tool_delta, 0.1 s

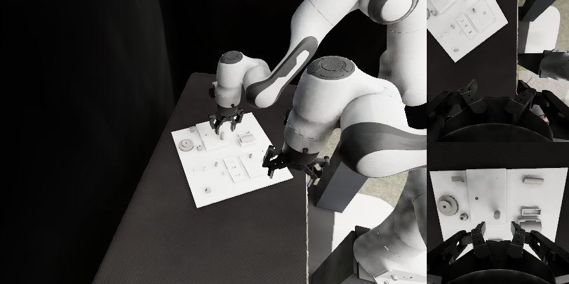R 44 800 764, -3 100 2, 95 3 32, 54. L 190 585 388, 0 100 1, 97 0 -26, 85. Camera 890, 0 75 66, 100 0 0

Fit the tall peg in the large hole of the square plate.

R516494519497497498501
